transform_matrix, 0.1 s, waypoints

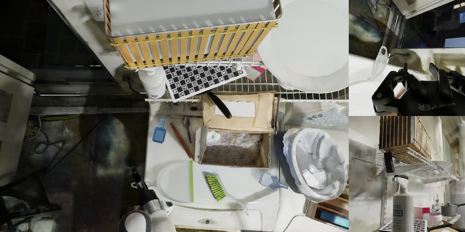R 385 238 184, 61 47 -63, 60 24 76, 62. Camera 486 82 1202, 16 1 -99, 6 -100 0
matrix: -0.515 0.600 0.612 0.385 0.846 0.243 0.474 0.238 0.135 0.762 -0.633 0.184; gripper: 0.062

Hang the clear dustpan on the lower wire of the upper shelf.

matrix: -0.386 0.666 0.638 0.355 0.908 0.154 0.389 0.221 0.161 0.730 -0.665 0.171
